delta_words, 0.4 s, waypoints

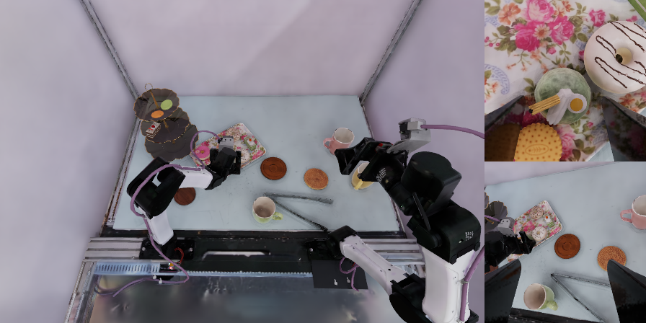R 270 523 329, -19 26 94, 95 31 11, 84. L -84 929 539, 9 59 80, 99 0 -12, 75. Camera 951, -2 86 51, 100 2 0

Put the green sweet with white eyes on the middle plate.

R right 0 L right 0 tipaway 0 close 11
